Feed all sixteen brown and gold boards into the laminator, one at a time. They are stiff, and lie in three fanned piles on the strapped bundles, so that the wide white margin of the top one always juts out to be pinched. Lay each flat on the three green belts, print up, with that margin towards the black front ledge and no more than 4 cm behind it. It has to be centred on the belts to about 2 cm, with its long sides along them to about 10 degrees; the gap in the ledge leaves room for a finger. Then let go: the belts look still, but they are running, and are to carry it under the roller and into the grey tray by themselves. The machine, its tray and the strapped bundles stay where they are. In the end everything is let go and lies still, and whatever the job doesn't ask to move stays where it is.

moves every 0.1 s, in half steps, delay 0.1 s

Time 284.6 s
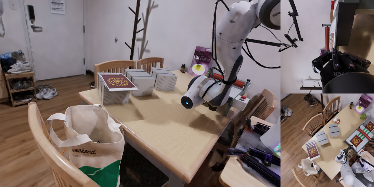C525 R635579476571499570501600500004e602470382

hold
hold
hold
hold
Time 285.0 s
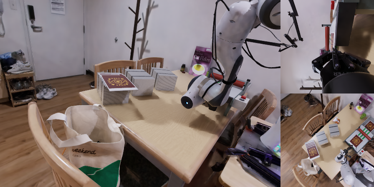C525 R634579476571500570501600500004e602470383

hold
hold
hold
hold
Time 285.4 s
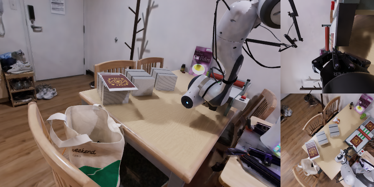C525 R635579476571500570501600500004e603469383

hold
hold
hold
R500500500500500500528
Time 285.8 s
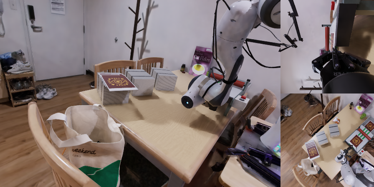C525 R635579476571500570501600499004e603469383

R500500500500500500528
R500500500500500500525
R500500500500500500516
R500500500500502500508
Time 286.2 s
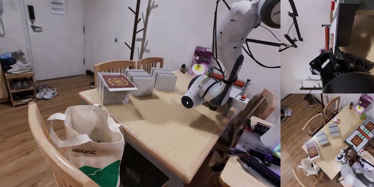C525 R635579476571500570501600499031e603469383

hold
hold
hold
hold
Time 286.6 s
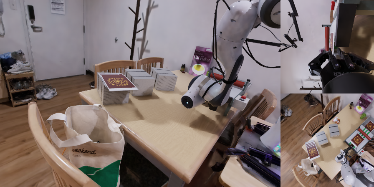C525 R635579476571500570501600499031e603469383

hold
hold
hold
hold
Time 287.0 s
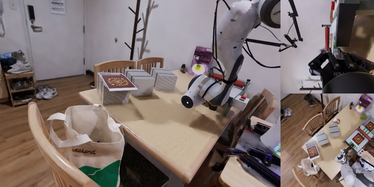C525 R635579476571500570501600499031e603469383

hold
hold
hold
hold
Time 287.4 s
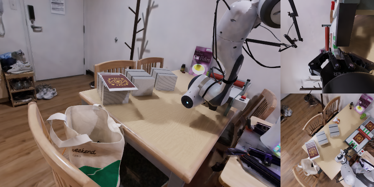C525 R635579476571500570501600500031e603469383

hold
hold
hold
hold
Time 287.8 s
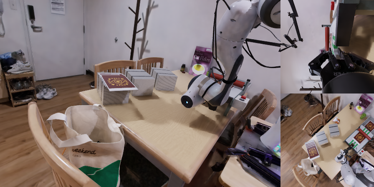C525 R635579476572500570500600500031e603469383

hold
hold
hold
hold
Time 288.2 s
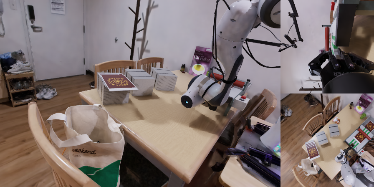C525 R635579476572500570501600499031e603469383

hold
hold
hold
hold
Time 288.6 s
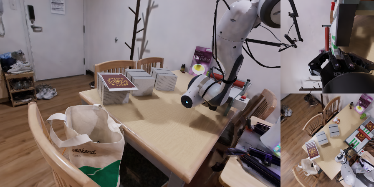C525 R635579476572500570501600499031e603469383

hold
hold
hold
hold
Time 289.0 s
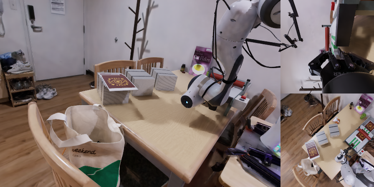C525 R635579476572500570501600499031e603469383

hold
hold
hold
hold
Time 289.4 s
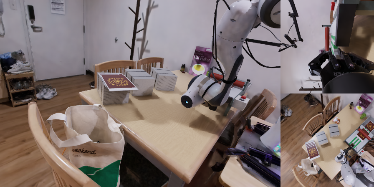C525 R635579476572500570501600499031e603469383

hold
hold
hold
hold
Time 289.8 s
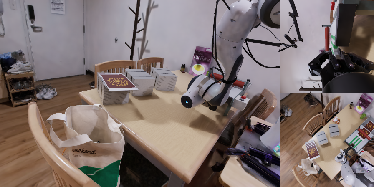C525 R635579476572500570501600499031e603469383

hold
hold
hold
hold
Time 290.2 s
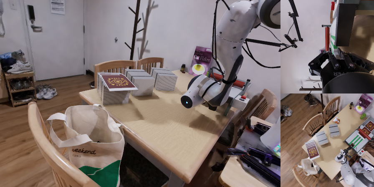C525 R635579476572500570501600499031e602469383

hold
hold
hold
hold
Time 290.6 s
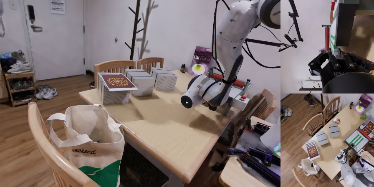C525 R635579476572500570501600499031e602469383

hold
hold
hold
hold
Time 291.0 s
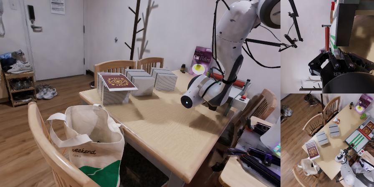C525 R635579476572500569501600500031e603469382

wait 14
R491492490
R479486479
R464466464
R450450451
R439444443498498504500
R431444441496498506500
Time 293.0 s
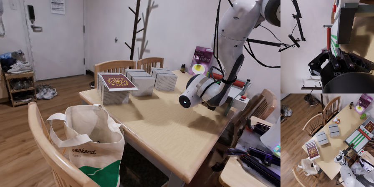C525 R630575472572498569501600501031e604467380

R425456442496498510500
R423466444497498512500
R418478450497496516500
R416488454499496516500
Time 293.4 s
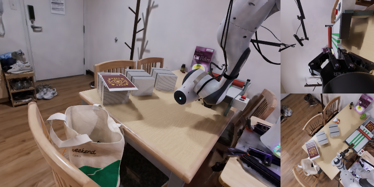C525 R617569463571502571495600501031e608462375

R414496456499494516500
R412502458501494516500
R410508462503492516500
R410512464505492516500
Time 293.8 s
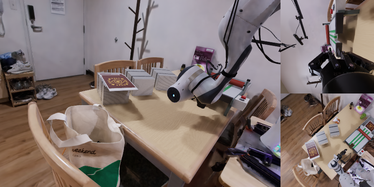C525 R604569456568508573487599501031e608461372

R410516466507490516500
R409522468509490516500
R407524467511486515500
R407526467511484515500
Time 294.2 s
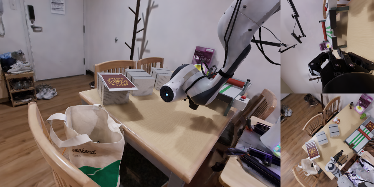C525 R590571451563513576478598501031e607463369

R405526467513482513500e473538479
R405526469513480513500
R403522471513478511500
R399518477513474511500
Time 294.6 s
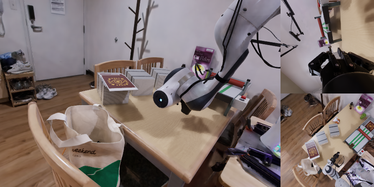C525 R577575445556515581471596502031e604467365

R397514477516470509500
R395512475516466507500
R395510473516464505500
R395508471514462503500
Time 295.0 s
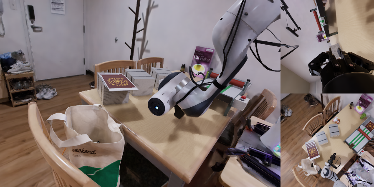C525 R563576440544513589467595502031e602471361

R395506469514460501500
R395504469512458501500
R396502465512456499500
R396502463510454496500
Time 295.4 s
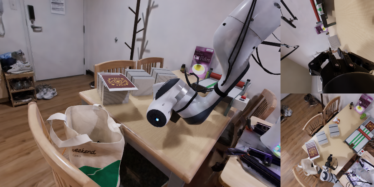C525 R550576435528508596468595502031e601474356

R394504461508454494500
R396504459508452490500
R396504457507452486500
R396504455507452482500
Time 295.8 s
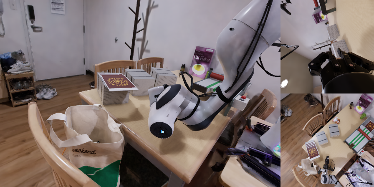C525 R536574429507502600470595500031e601476352

R398502453507452478500
R398500451507454476500
R398500449507454474500
R398500449507456472500
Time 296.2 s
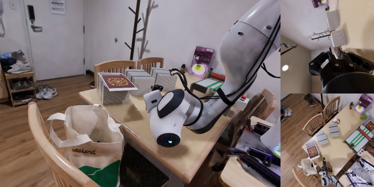C525 R523573421487498599479598499031e602476349

R398502451505458470500
R400504455505460470500
R423508468505470476500
R429512478503476480500
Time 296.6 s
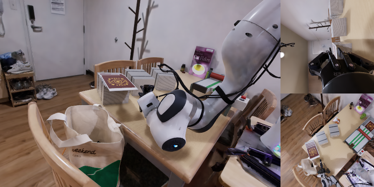C525 R510571415471498596491600499031e602477348

R435518485503478482500e488518505
R433520487503480484500
R438522491503482486500
R446526495501486488500
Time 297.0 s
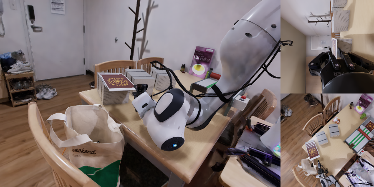C525 R504571413465498594496600500031e602478348

R454528498500490490500
R460530500500490492500
R462530500498490494500
R462528500498492494500
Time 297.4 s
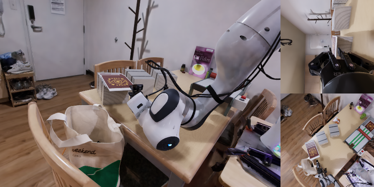C525 R499572414464498593498600501031e600481349

R462526500498492494500
R466526498498492494500
R472524497498492494500
R478524495498492494500
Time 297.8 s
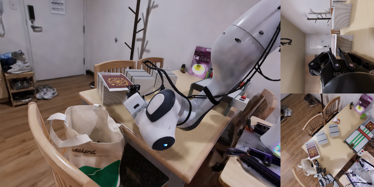C525 R497573414464498593498600501031e599483349

R482522495498492494500
R484520495498492494500
R484520495498492494500
R484518495498492494500
